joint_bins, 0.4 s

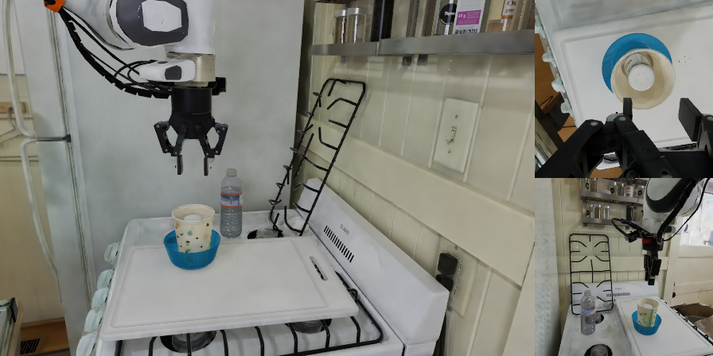R joints 1 -15 13 -132 4 117 126, 449 123 272, 0 0 -100, 91 -43 0, 46. Camera 260 -548 490, 44 84 -32, 89 -45 5

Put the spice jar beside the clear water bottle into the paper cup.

129 127 128 127 128 128 128 253
